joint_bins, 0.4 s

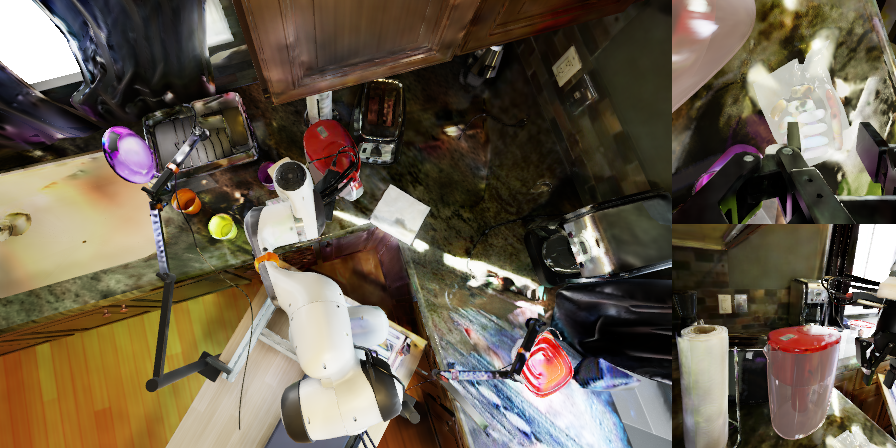R joints 36 -35 12 -155 5 127 -67, 255 276 182, 7 5 -100, -94 -33 -8, 42. Camera 37 39 1354, 18 10 -98, 50 -86 1

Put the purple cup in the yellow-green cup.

127 158 142 144 124 143 138 122
